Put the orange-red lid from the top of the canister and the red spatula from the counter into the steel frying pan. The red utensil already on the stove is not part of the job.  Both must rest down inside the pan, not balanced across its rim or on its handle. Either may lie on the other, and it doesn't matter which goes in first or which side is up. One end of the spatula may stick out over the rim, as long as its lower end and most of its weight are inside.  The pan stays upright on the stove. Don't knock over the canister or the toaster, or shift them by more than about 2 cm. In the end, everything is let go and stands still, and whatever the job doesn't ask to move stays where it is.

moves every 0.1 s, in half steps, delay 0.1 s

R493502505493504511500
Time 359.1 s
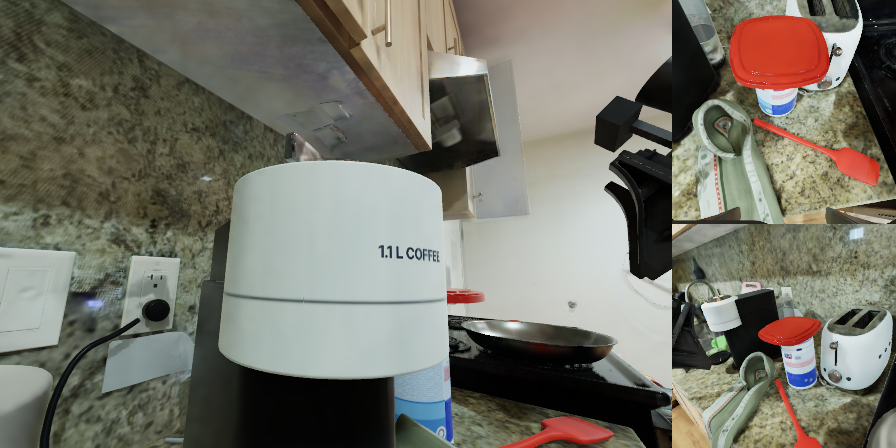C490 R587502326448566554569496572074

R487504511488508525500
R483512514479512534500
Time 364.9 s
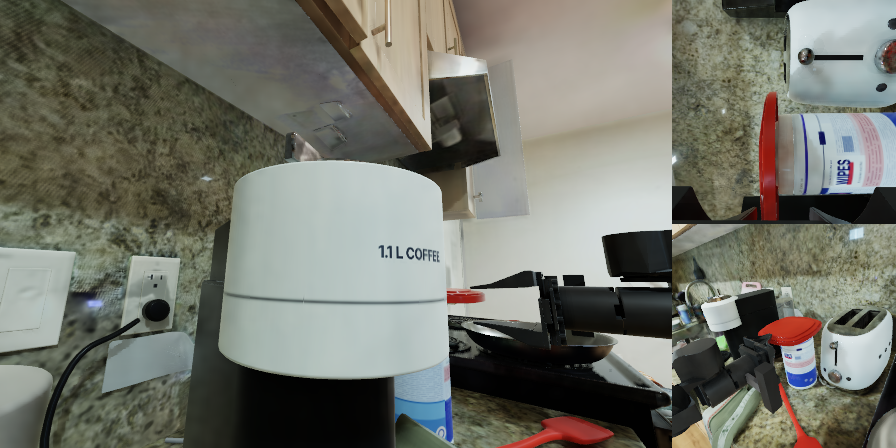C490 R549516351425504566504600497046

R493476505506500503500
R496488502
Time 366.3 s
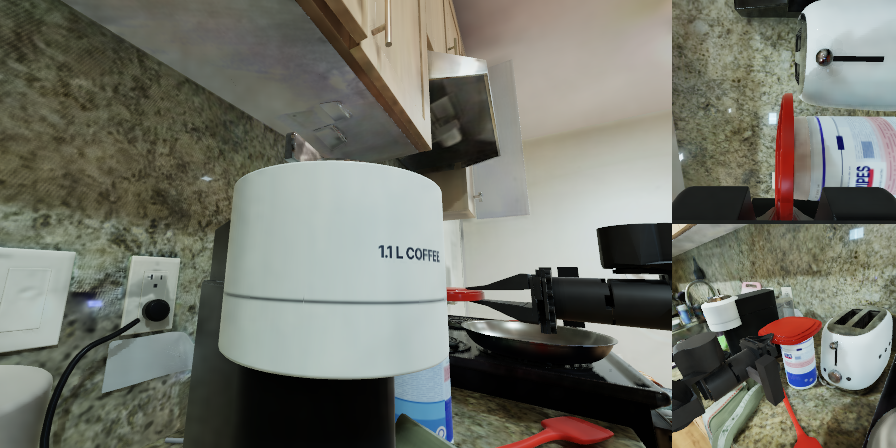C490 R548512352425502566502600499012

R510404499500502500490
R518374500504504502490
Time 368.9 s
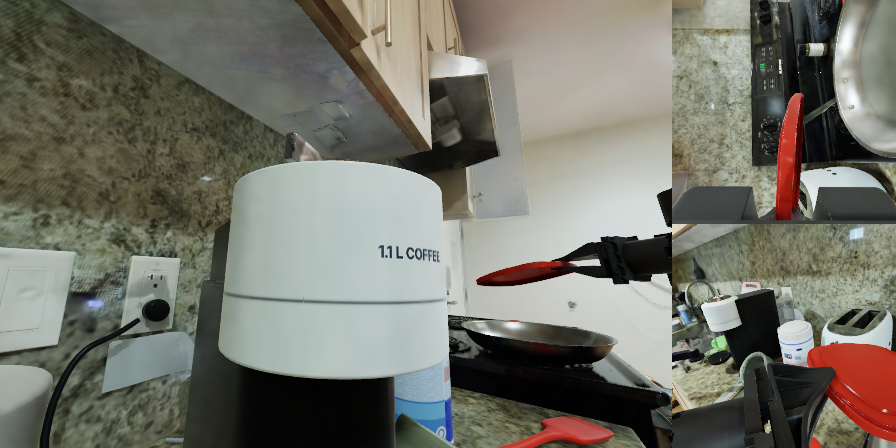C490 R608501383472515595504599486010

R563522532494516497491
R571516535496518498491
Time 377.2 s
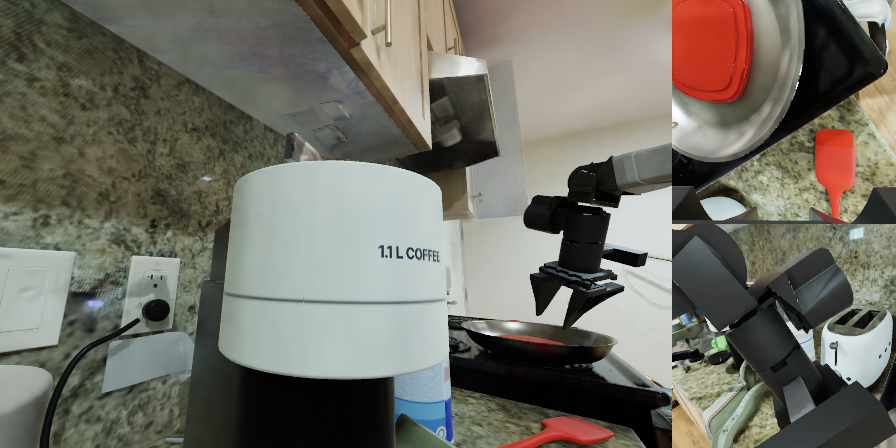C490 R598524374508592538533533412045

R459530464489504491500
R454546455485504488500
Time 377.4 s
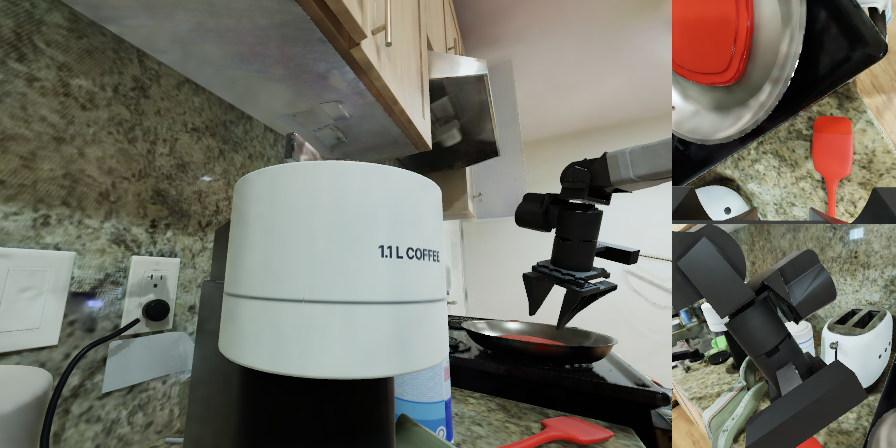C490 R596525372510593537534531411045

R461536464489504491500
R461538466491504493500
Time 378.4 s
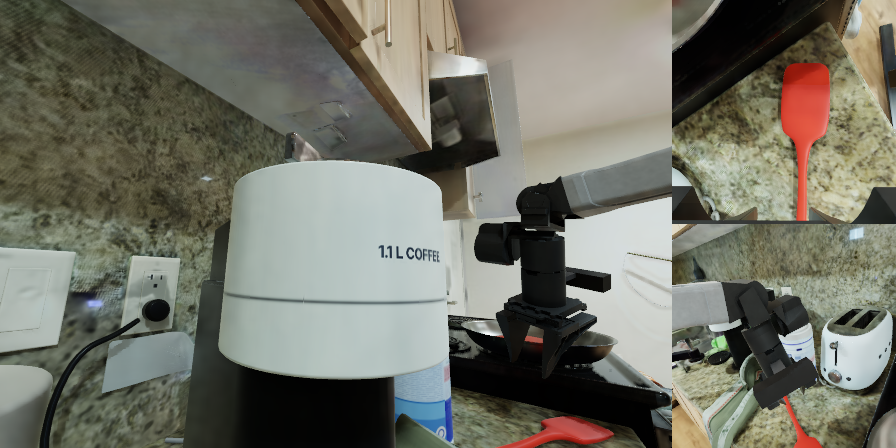C490 R577541359518595527540518410045

R494540475493504493500
R498540476491504493500
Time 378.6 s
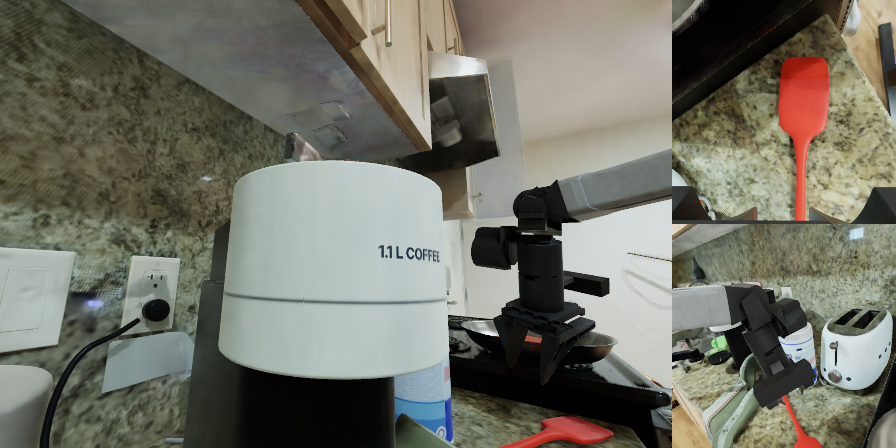C490 R576542359518595527540518410045

R500542476491504493500
R500540478491504493500
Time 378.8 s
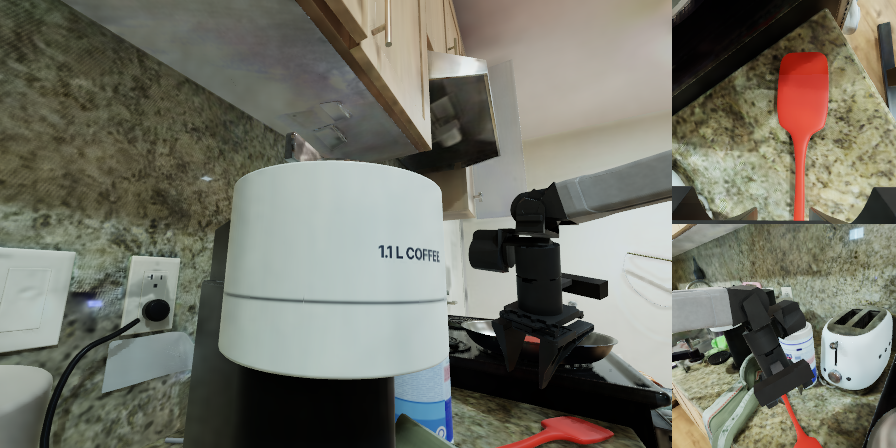C490 R575543358519595526541517410045

R500538478491504493500
R498538478493504493500
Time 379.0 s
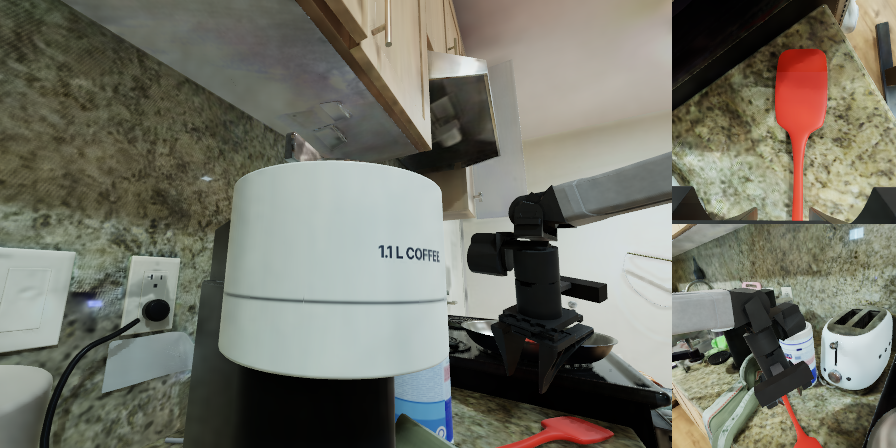C490 R575545357519595525541516410045

R502532480492504495500
R504524482494504495500
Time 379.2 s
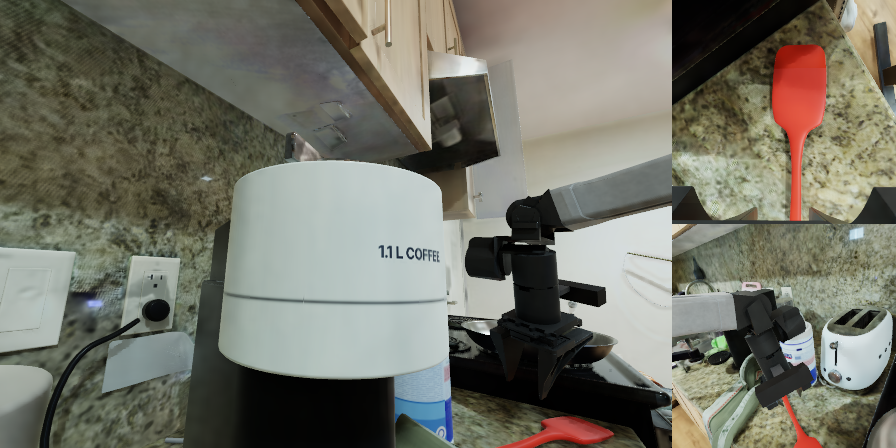C490 R574546357520595525541515410045

R510524483492504495500
R510524483492504495500
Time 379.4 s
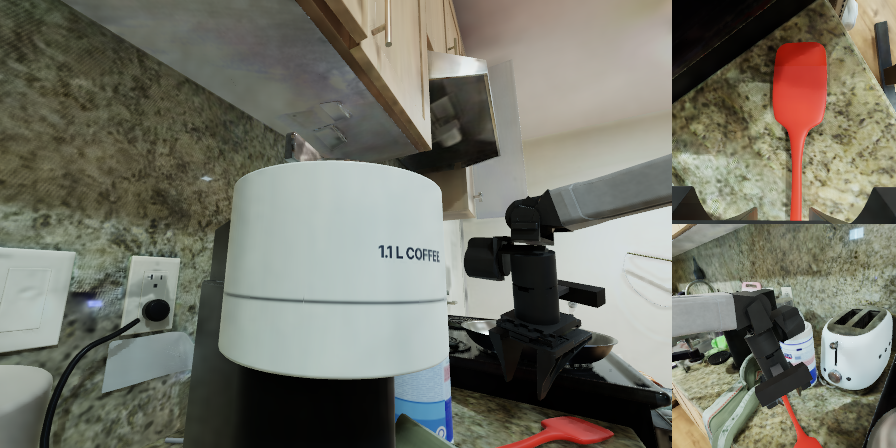C490 R574546357520595525541516410045

R510524483492504495500
R510524483492504495500
R507518487494502495500
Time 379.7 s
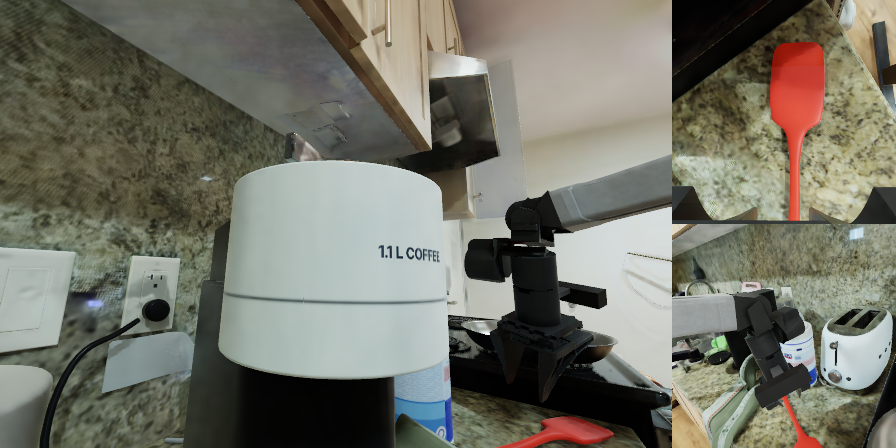C490 R574547356521595524540514409045

R503510490
R503506494
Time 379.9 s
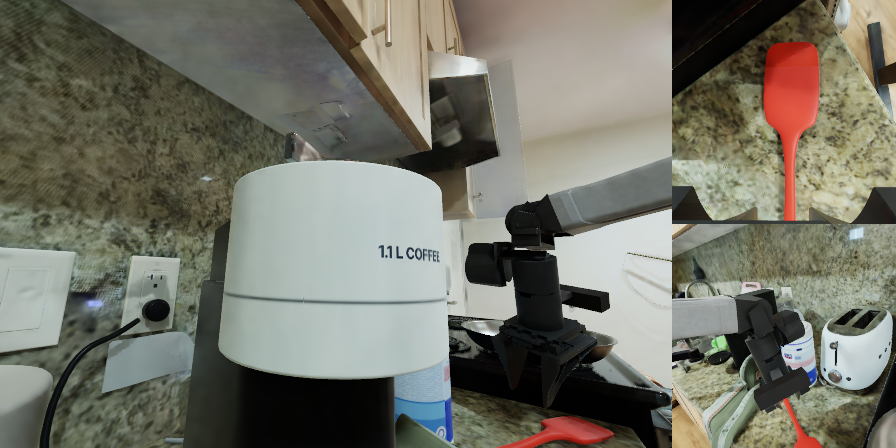C490 R575548355521595523540513409045

R503504494
R502502496
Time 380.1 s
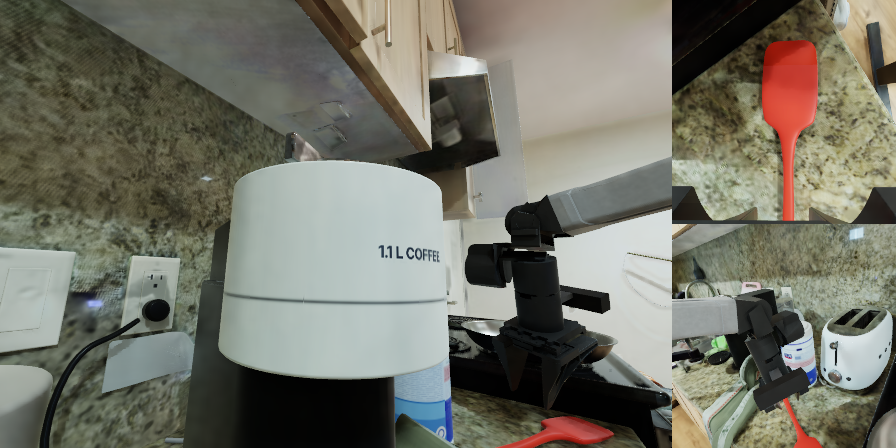C490 R575548355522595522540512409045

hold
hold
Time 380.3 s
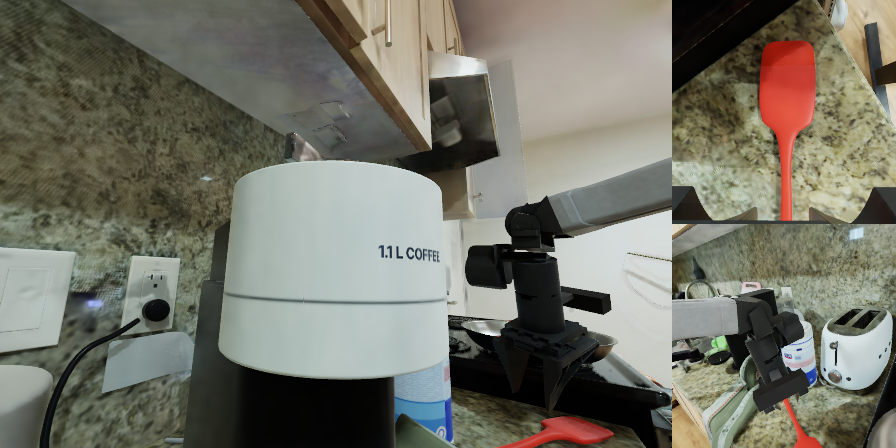C490 R575548355522595522540512409045

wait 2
R507520507
R513542511
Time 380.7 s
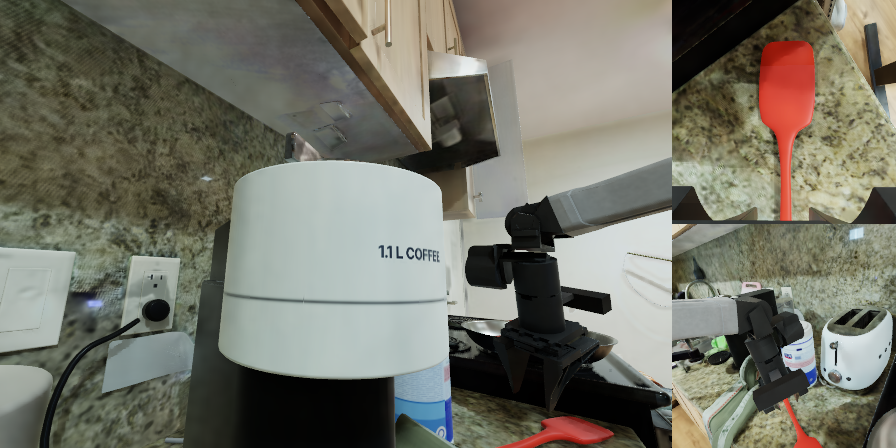C490 R575549355522595522540512409045

R513536509
R515534510
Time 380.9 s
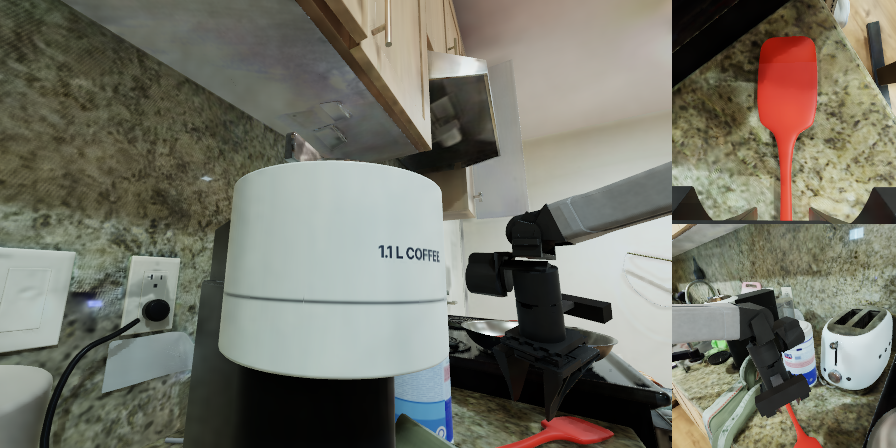C490 R575554354523595522540511409045

R515530515
R519534516
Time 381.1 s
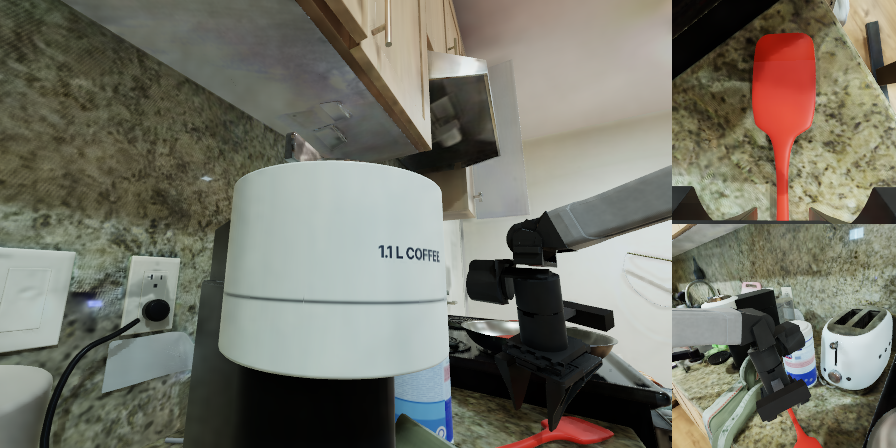C490 R575556355522595523540513409045

R521528514
R521524514
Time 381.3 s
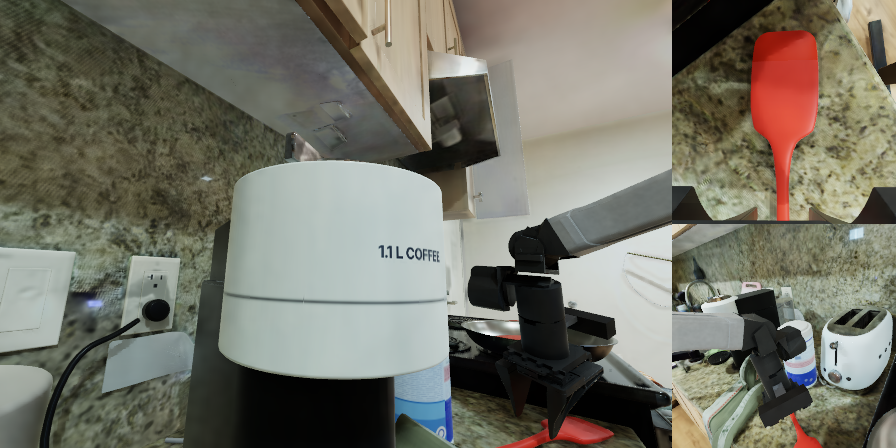C490 R576558355522595522540512409045

R517522514
R515520512
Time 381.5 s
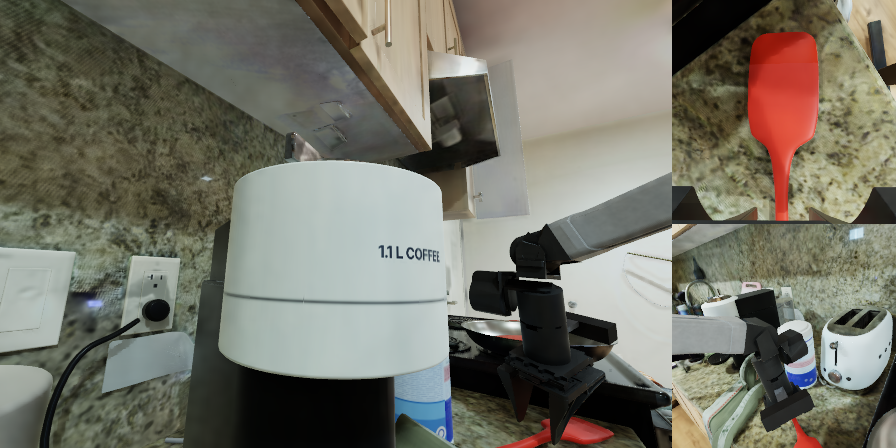C490 R576560356522595522540512409045

R515520512498498498500
R517520512
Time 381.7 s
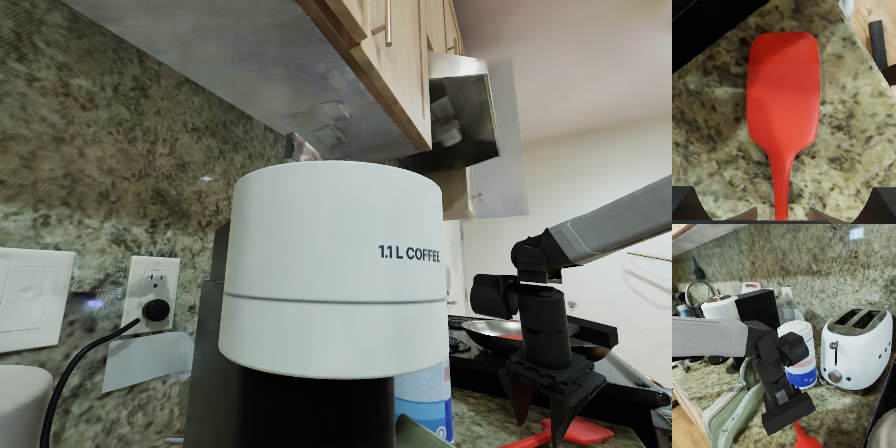C490 R577561356522595522540512409045

R517520514
R515518515
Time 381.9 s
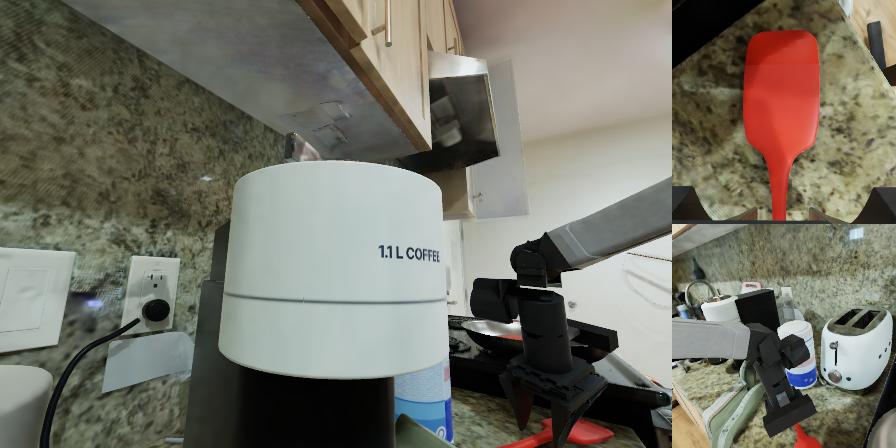C490 R577563356523595522540511409045

R515512513
R513508511
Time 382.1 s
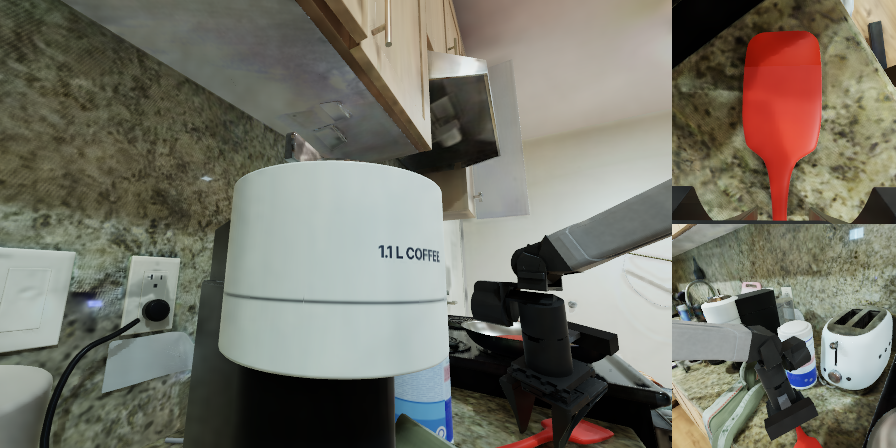C490 R577564357523595522540511409045

R513504509
R513504509
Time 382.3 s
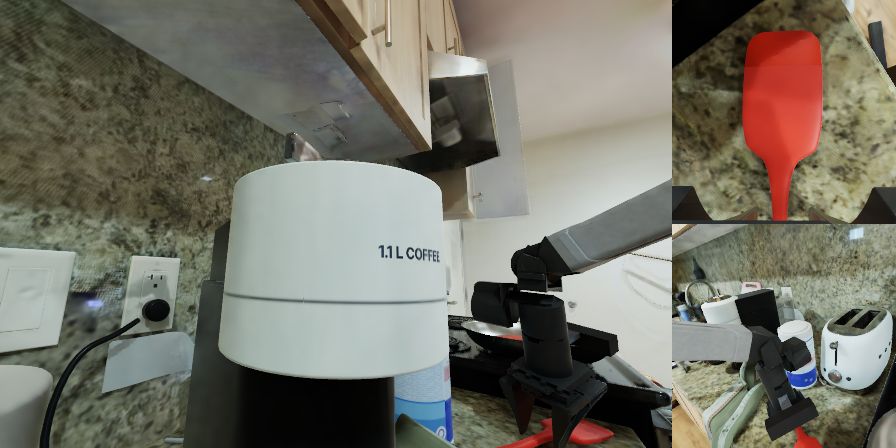C490 R577564357523595522540511409045

R513504509
R511504509
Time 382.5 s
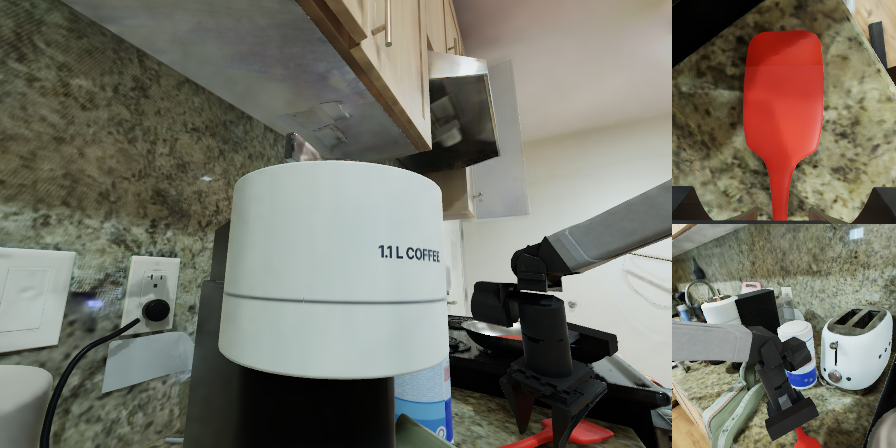C490 R577564357522595522541511409045

R511504509
R511504509
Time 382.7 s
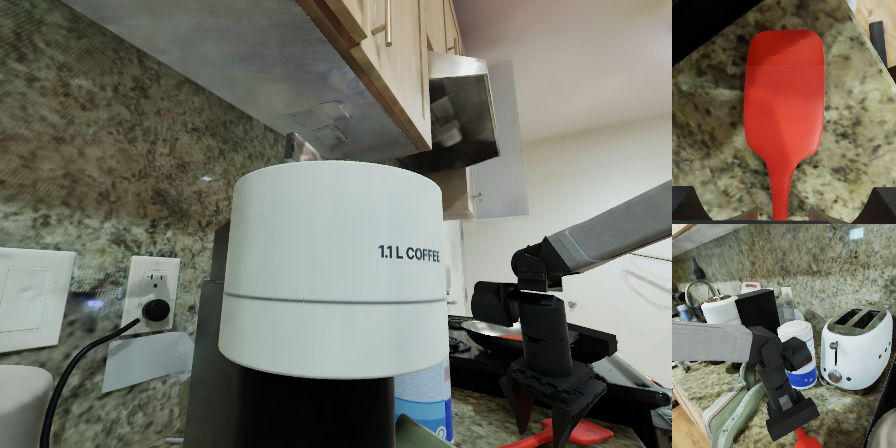C490 R577564357522595522541511410045

R511504507
R511504507
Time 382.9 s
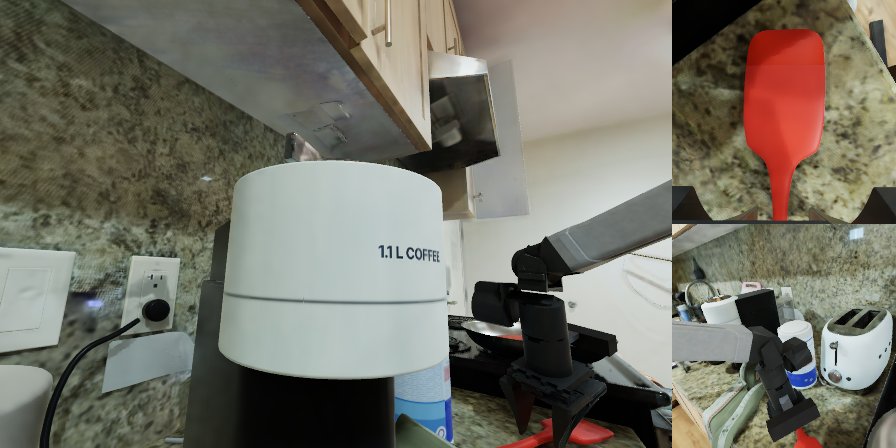C490 R577564357521595521541511410045

R511504507
R511504507
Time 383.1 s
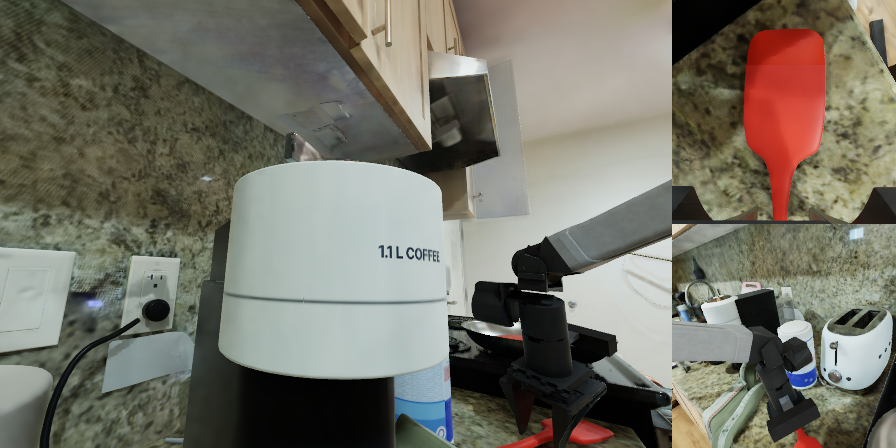C490 R577564357521595521541511410045

R511504507
R511504507500502496460
R511504507500502496460
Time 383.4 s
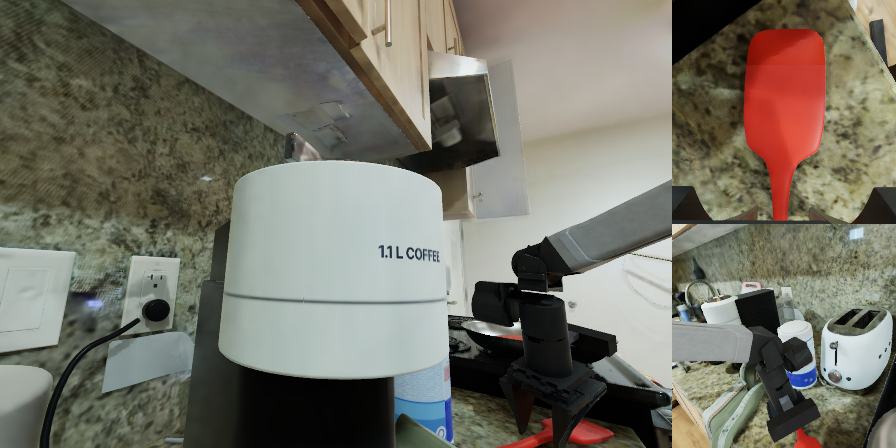C490 R578564356522595521542510410030

R509502511502504498471
R506502505500502498486
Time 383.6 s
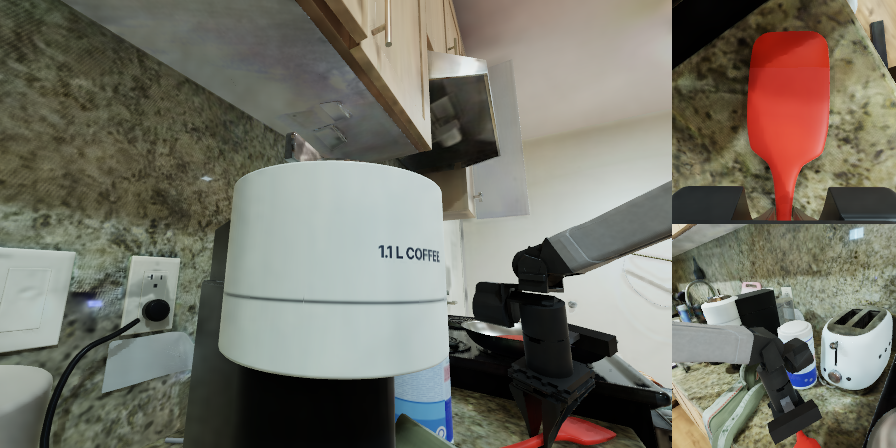C490 R578564357521595521541511410015

R506502503500502498486
R506502503500502498486
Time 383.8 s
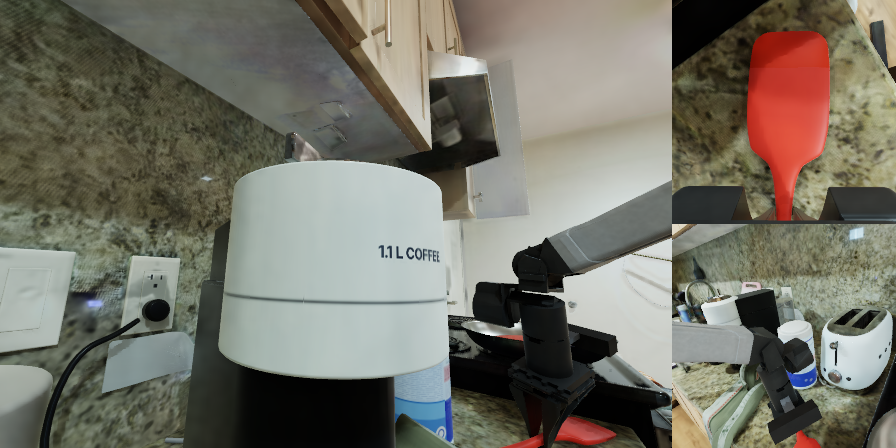C490 R578564357521595521541511410015

R506470505500510498490
R505436507500516498490
R501394512510516503490
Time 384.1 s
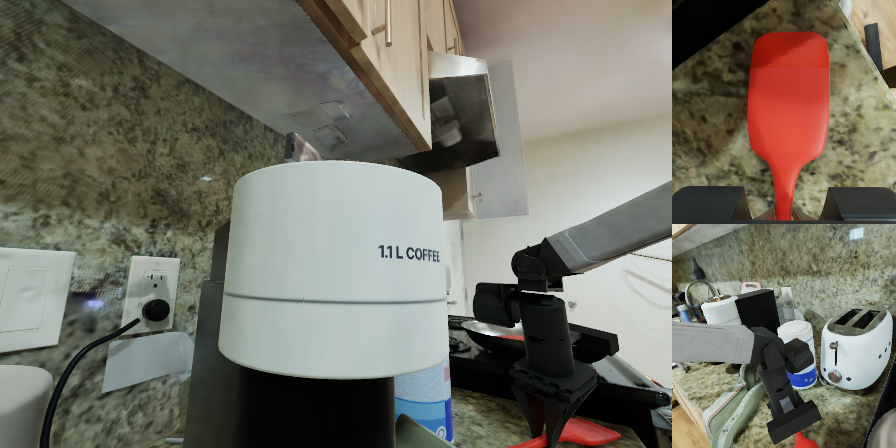C490 R582563355528595515539504408015

R484356519523510510490
R481332512533500513490
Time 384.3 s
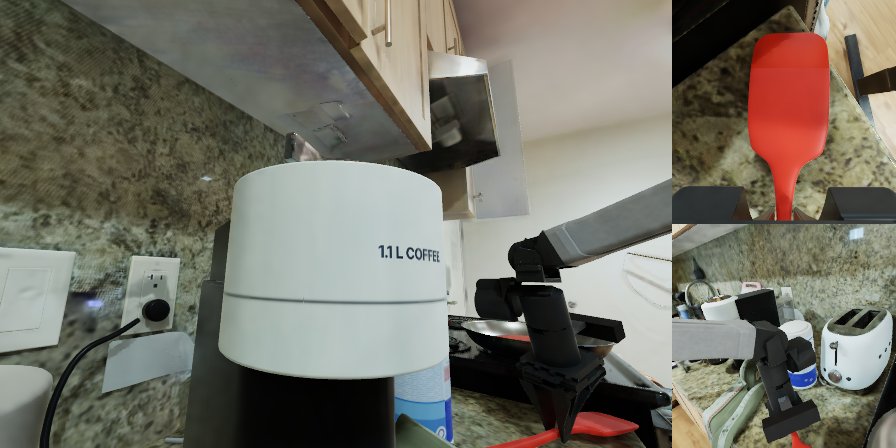C490 R584558356531594515535504406015

R477352510530496517490
R479330508536490520490
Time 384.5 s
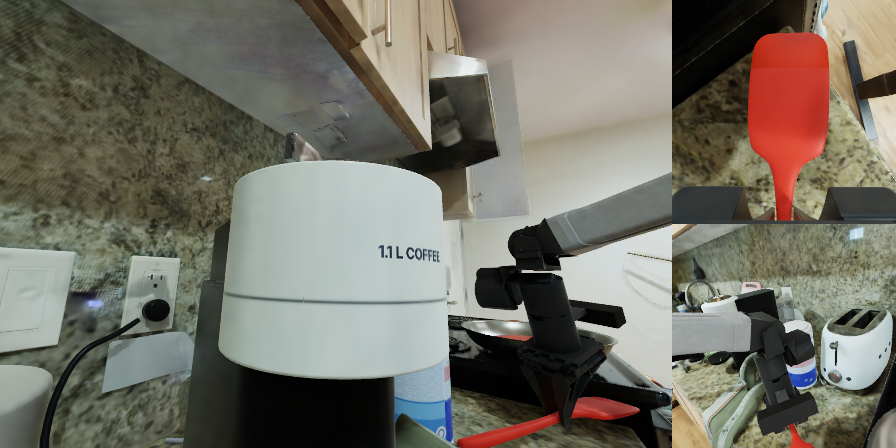C490 R585552357532593519535507406015

R499326514536488520490
R497356510530488517490
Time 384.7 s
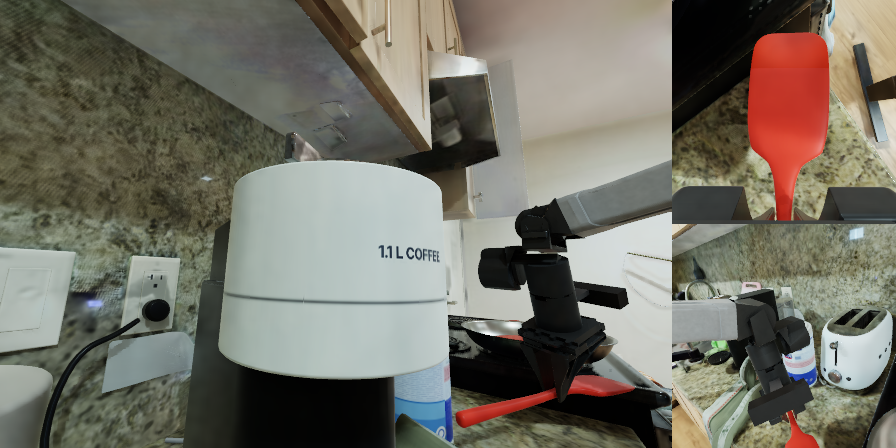C490 R586544358530592525536514408015

R512352517530486519490
R537362536530490521490
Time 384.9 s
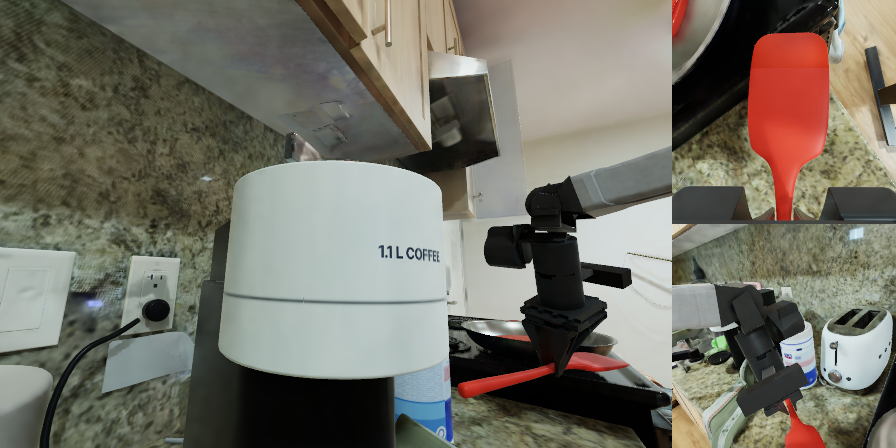C490 R588537360528591531537519409015

R559360552532490525490
R561372554530490525490
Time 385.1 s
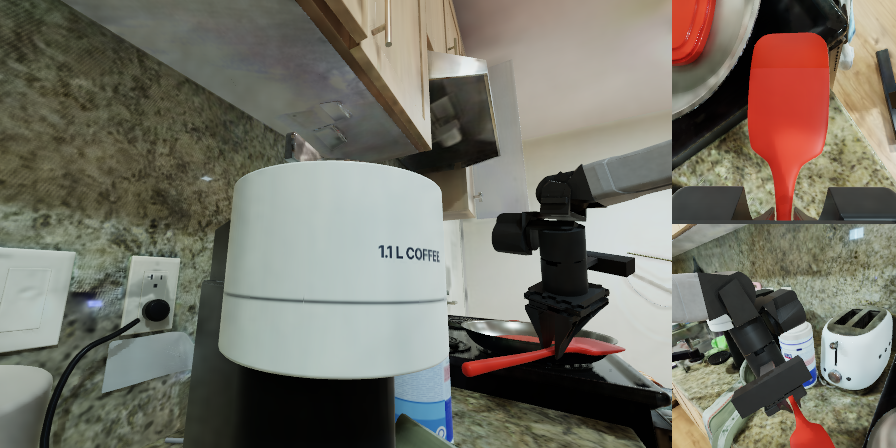C490 R593531366525590537535527410015

R548390543524488524490
R527410535520484524490
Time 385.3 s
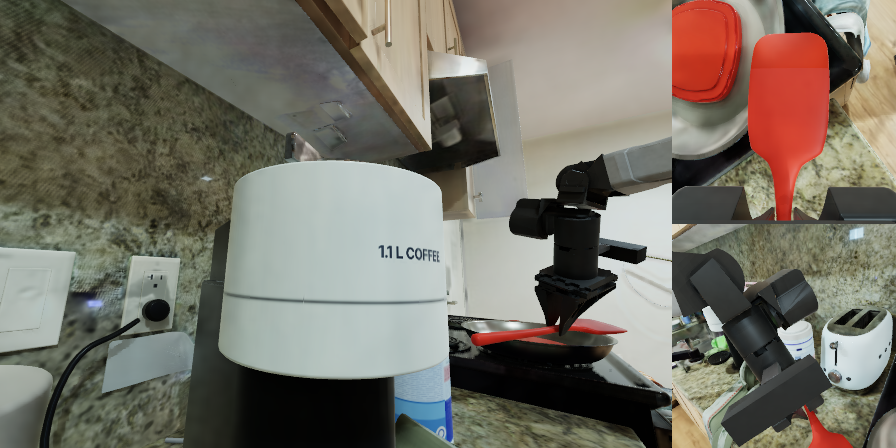C490 R602526373524588542531534411015

R496426516514482521490
R492428525518482522490
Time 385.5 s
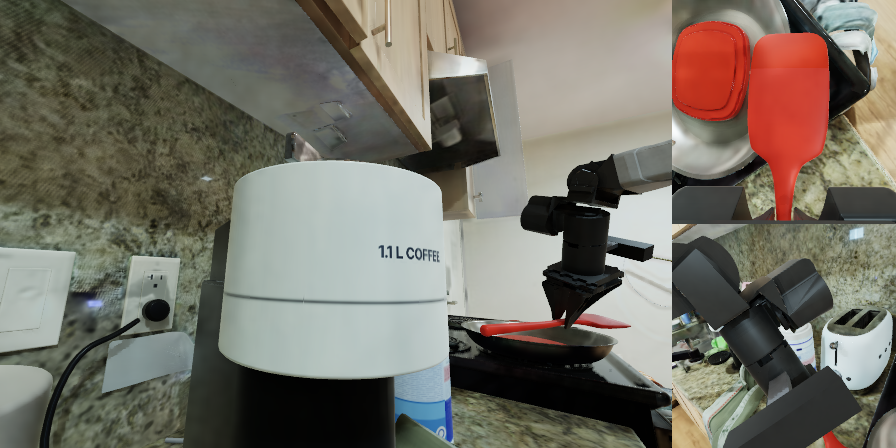C490 R606525376522588542531535412015

R494426542522484524490
R504428561526486527490
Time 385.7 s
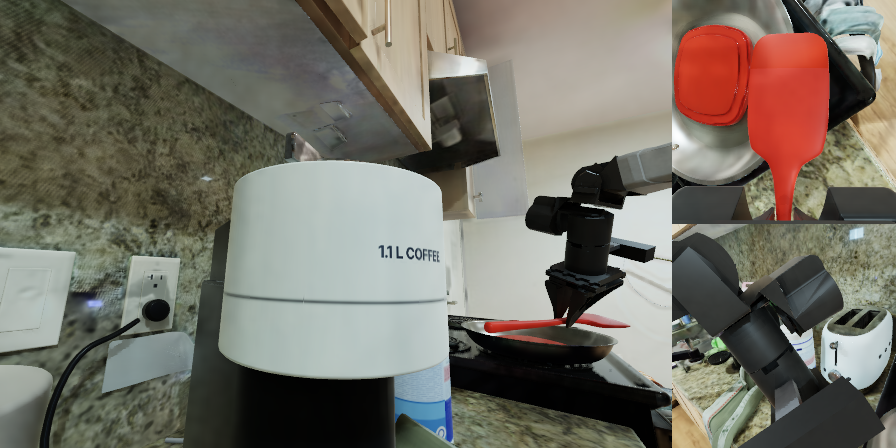C490 R608524379518587545531538413015

R498436542520486522490
R489456547516484520490
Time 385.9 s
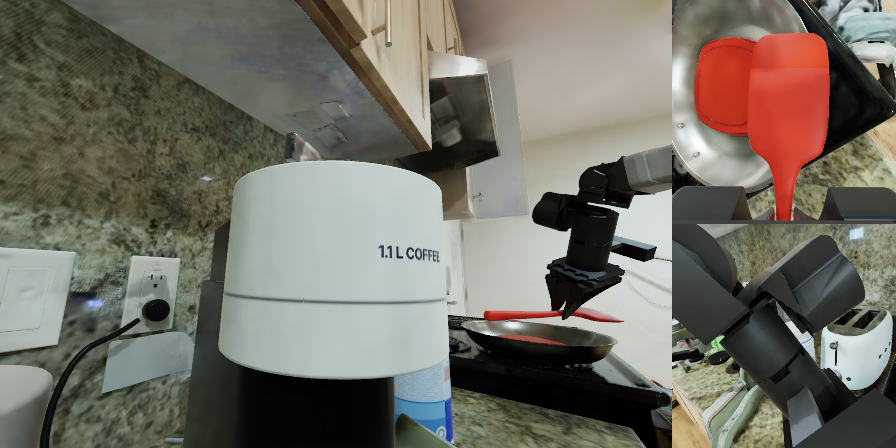C490 R613521385516585549528544415015

R483472555516484520490
R481478570518484520490
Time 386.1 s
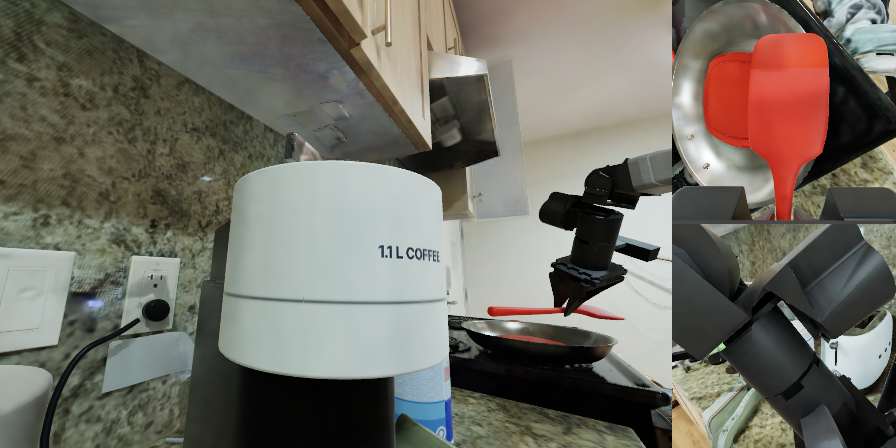C490 R614522390514584552528547416015

R481474546514484517490
R485468551516486518490
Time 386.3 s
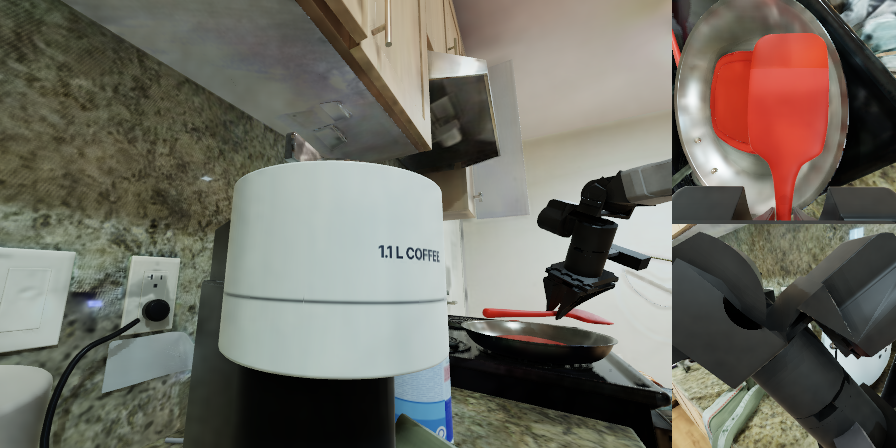C490 R616526395512584552527548416015

R481462554518484518490
R478460560520484518490
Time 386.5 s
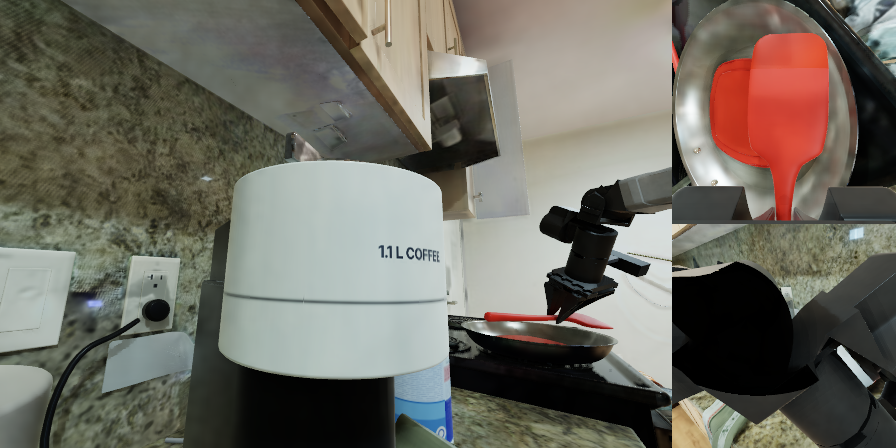C490 R618527399511583554526550418015

R479466552516486518490
R473462533515486515490
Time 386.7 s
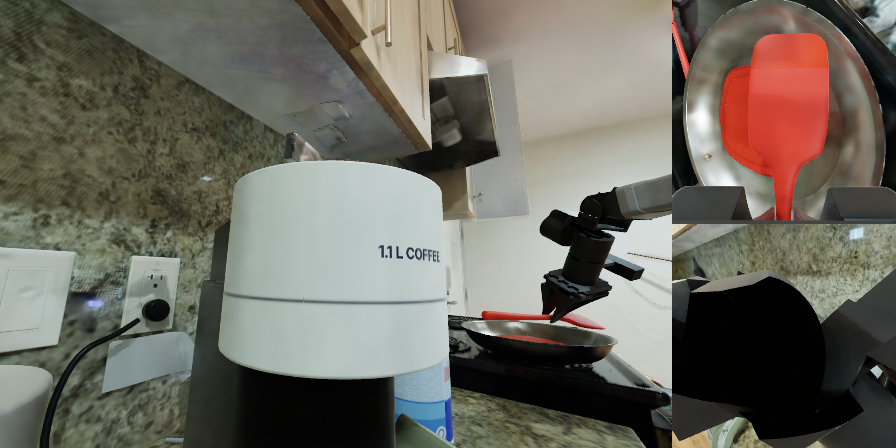C490 R620528403509583555525552418015

R469456529517486514490
R467450527517486514490
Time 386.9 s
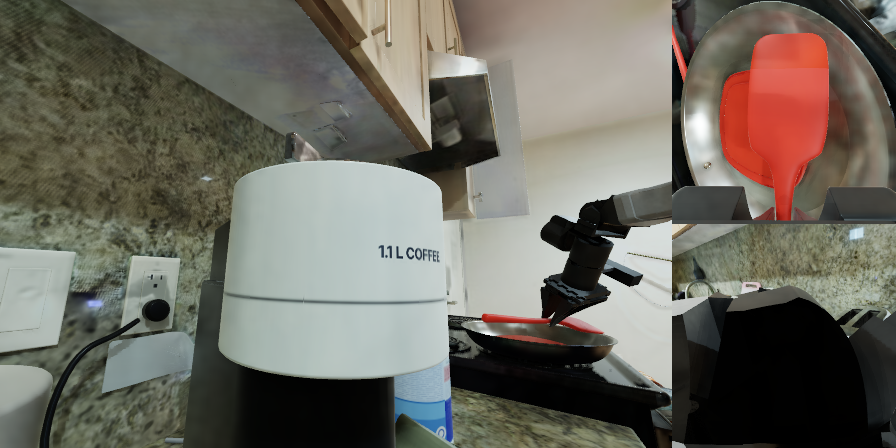C490 R621530405509583556525552418015

R467448529517486514490
R469452525515486513490
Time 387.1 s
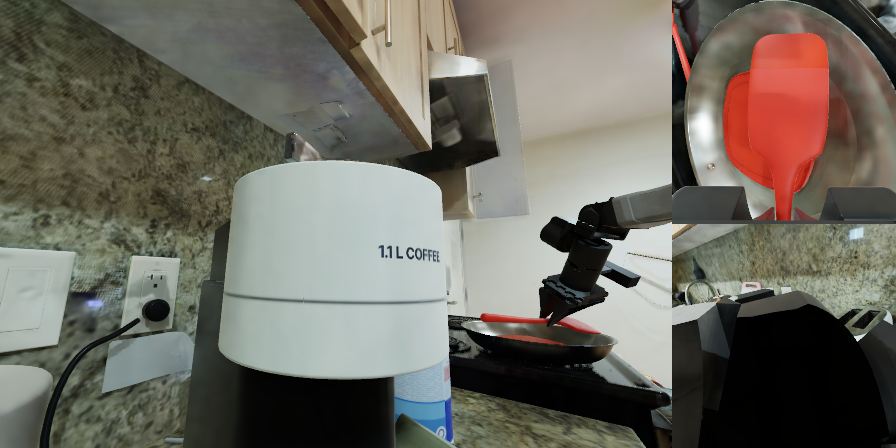C490 R621530408507582557524554419015

R472454521515486512490
R470454521515486512490
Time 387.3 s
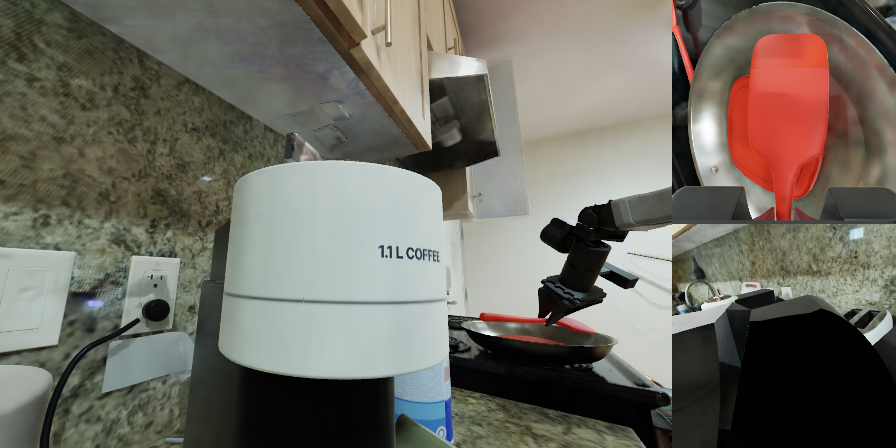C490 R621531409507582557524554420015

R468452521515486512490
R468450521515486512490
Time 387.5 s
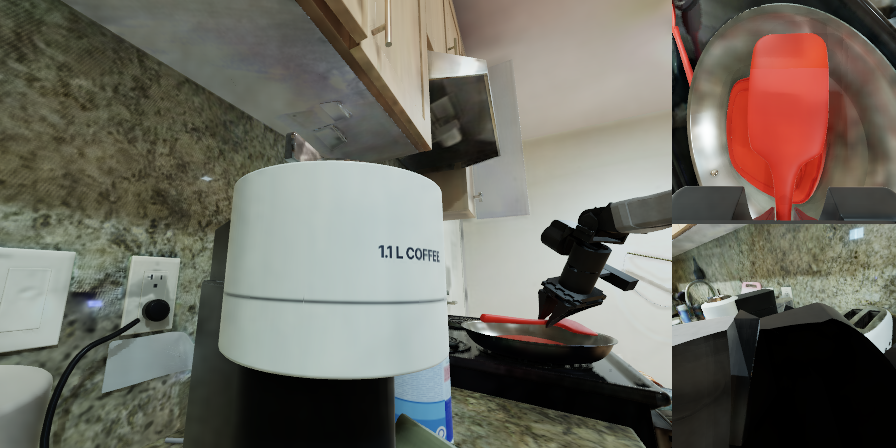C490 R622531411506581558524555420015

R466450515515488512490
R465448511513488509490
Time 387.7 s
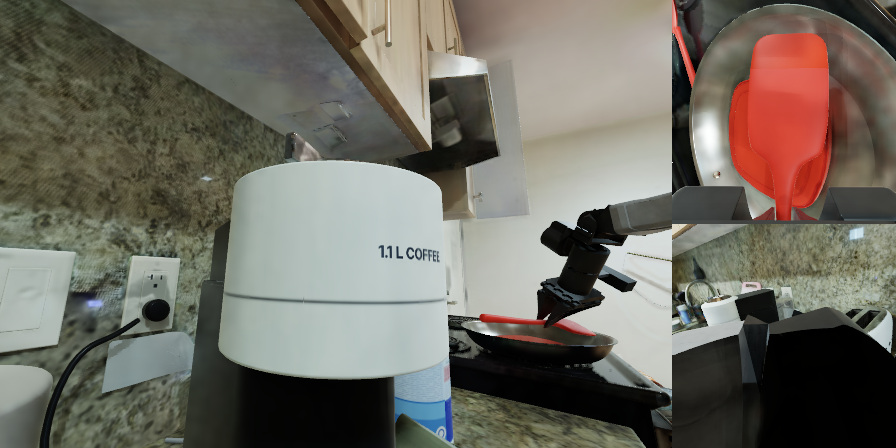C490 R622531412506581558524556420015

R463448506513488509490
R463448504513486509490
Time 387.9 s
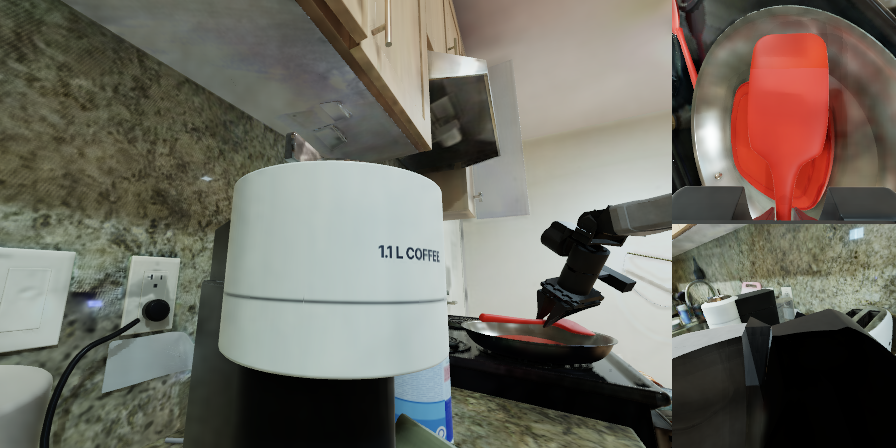C490 R622531412506581559523556421015

R464450502511488509490
R464450502511488509490
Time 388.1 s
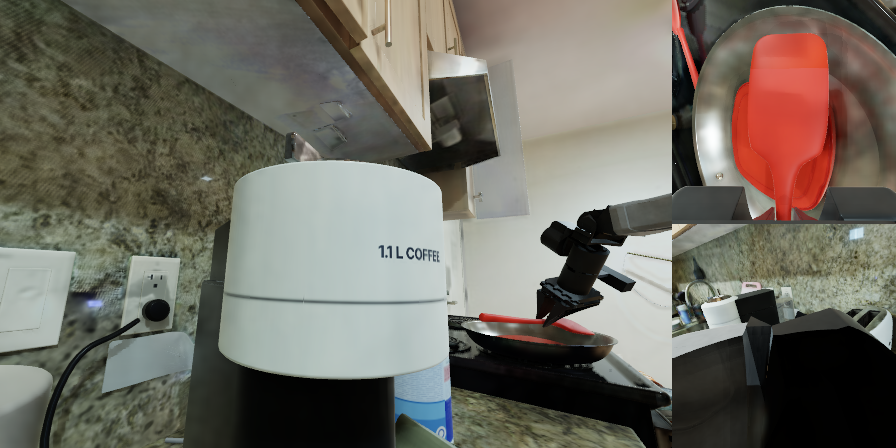C490 R622531412505580559524557421015

R468452503511488509490
R476464500509492507490
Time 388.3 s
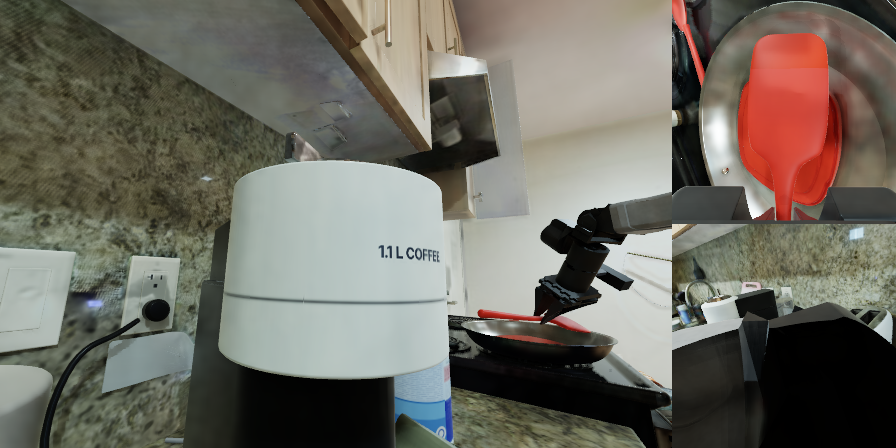C490 R621528413502579561524559423015

R484474498506494505490
R490478495
